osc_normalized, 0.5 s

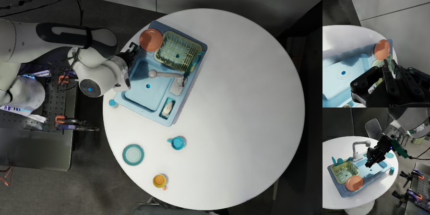R 476 184 220, 33 56 -76, 38 66 65, 12. Camera 591 -130 1516, 0 7 -100, 100 7 0

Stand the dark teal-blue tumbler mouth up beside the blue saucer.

[-0.049, -0.258, -0.085, -0.179, -0.170, 0.172, 0.70]
